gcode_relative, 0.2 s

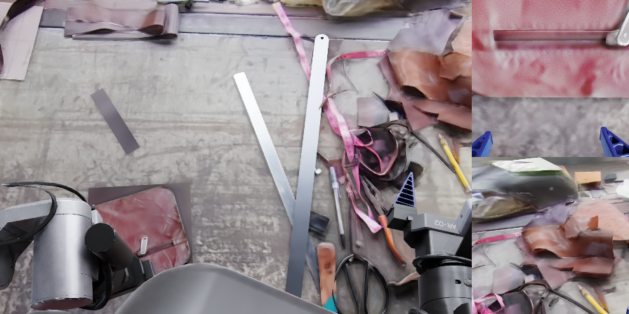R 434 -215 200, 95 15 -29, 16 -99 0, 103. L 114 206 33, -3 -3 -100, 67 -75 0, 74. Camera 129 1 861, 33 13 -94, 37 -93 0

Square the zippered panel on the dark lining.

T2 G91 G1 X0.0 Y-1.1 Z-4.0 A0.0 B0.0 C-0.7 S74.9
